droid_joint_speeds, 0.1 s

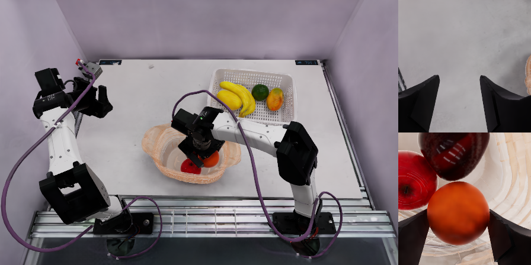R joints 60 113 96 -63 9 14, 211 16 98, 22 5 -97, 70 -70 13, 74. L joints 26 77 74 -45 38 35, 340 369 240, 74 -34 -59, -41 -91 0, 59. Camera -204 30 933, 52 2 -85, 0 -100 -2

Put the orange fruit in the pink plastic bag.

[0.00, 0.01, 0.02, -0.01, 0.00, 0.00, 0.42, 0.00, 0.00, 0.00, 0.00, 0.00, 0.00, 0.30]
